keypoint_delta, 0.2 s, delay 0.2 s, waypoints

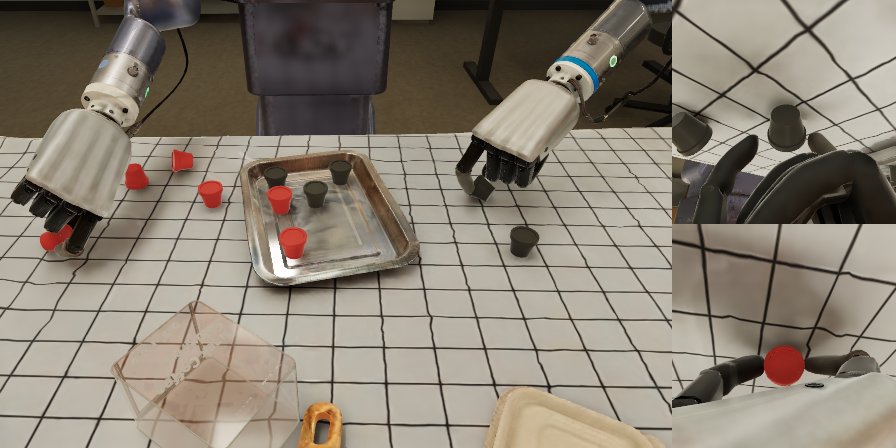R -303 346 414, -41 91 -7, 17 0 -98, 30, tips 1 96 117, -10 124 143, -23 81 103, -33 82 79, -50 83 72. L 189 337 526, -44 80 42, -69 0 -73, 38, tips 17 90 121, 37 122 141, 35 78 87, 45 82 71, 57 85 57. Camera 362, 0 62 79, 100 -1 0

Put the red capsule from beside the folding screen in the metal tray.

R500488502503500479497500517 L476467522540534449548535461t500500500i500500500
